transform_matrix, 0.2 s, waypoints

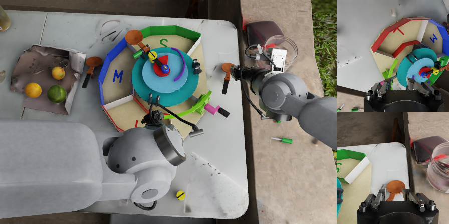R 600 -230 95, 65 17 -74, 5 -98 -18, 35. L 350 -14 248, 52 -8 -85, 71 60 37, 33. Camera 122 -27 896, 37 1 -93, 4 -100 0
right matrix: 0.757 0.053 0.651 0.600 -0.074 -0.983 0.167 -0.230 0.649 -0.175 -0.741 0.095; gripper: 0.035
left matrix: -0.476 0.712 0.516 0.350 0.799 0.595 -0.084 -0.014 -0.367 0.373 -0.852 0.248; gripper: 0.033

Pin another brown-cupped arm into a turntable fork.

right matrix: 0.850 -0.206 0.485 0.569 -0.209 -0.977 -0.048 -0.211 0.484 -0.060 -0.873 0.085
left matrix: -0.476 0.712 0.516 0.350 0.799 0.595 -0.084 -0.014 -0.367 0.373 -0.852 0.247
